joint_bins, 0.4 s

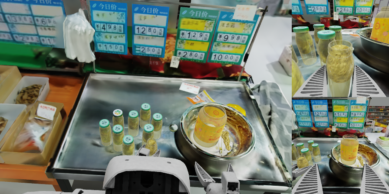R joints -129 4 9 -163 4 -17 7, 334 -258 270, 92 1 -38, 1 -100 2, 119. L joints 75 -3 23 -108 10 20 5, 516 -20 84, 88 -25 -41, -27 -96 0, 71. Camera -142 1 1055, 73 2 -68, 6 -100 3

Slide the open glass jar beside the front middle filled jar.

128 128 128 128 128 128 128 253 128 128 128 129 128 127 129 195
